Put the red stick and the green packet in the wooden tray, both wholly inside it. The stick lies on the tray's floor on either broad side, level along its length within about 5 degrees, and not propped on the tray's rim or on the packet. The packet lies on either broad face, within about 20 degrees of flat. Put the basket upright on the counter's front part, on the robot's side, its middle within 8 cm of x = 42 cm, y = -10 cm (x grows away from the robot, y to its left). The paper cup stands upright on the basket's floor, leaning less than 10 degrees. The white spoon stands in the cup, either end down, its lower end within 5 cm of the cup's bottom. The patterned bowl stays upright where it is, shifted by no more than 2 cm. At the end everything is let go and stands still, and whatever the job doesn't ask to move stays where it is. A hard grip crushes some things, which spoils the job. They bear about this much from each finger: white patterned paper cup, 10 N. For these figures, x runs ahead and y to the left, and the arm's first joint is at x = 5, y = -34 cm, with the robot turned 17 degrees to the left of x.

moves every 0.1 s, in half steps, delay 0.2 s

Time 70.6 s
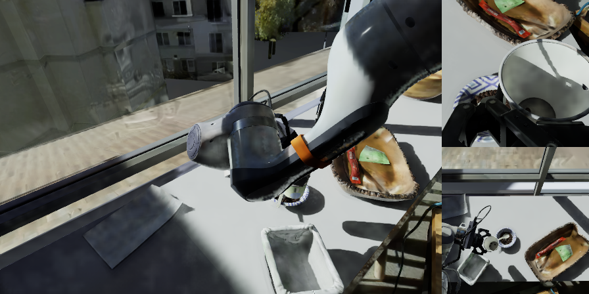C534 R548613385572557539549498413081e589508319

R505492422
R501492420
R499492418
R496492410e511492485
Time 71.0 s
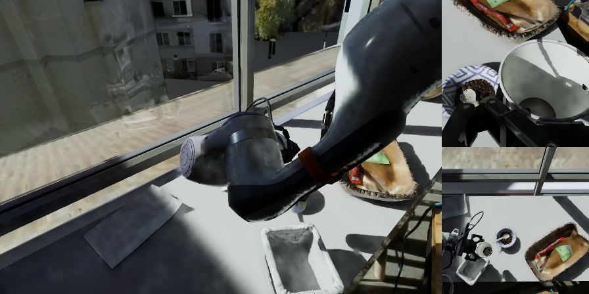C534 R546614373572557539549498413081e590508316

R497490426e509492489
R495492424
R495492422
R492494412
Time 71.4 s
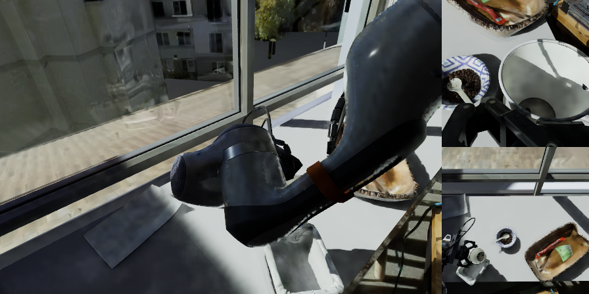C534 R544614361572557540549498413081e590508313

R496494432506502500500
R494510432506500500500
R492526432508502499500
R495528450508502499500
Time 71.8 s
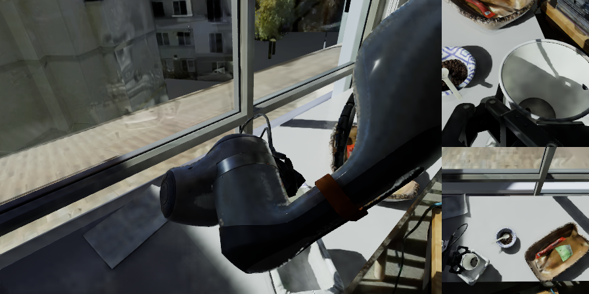C534 R542613349572558539549497413081e590509311

R498550464510502499500
R499570478508502499500
R501562488508502499500
R498572496508500501500
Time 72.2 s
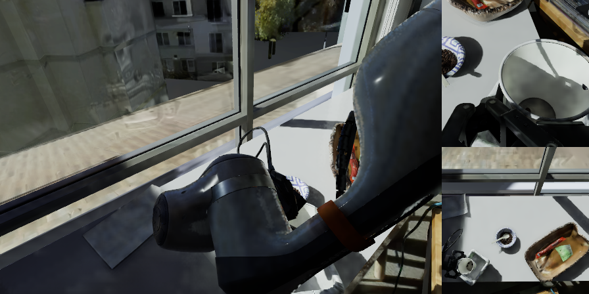C534 R541618341572557539549497413081e588511308

R496572502508500503500
R494570502506500506500
R496552502506500506500
R496546502506502506500
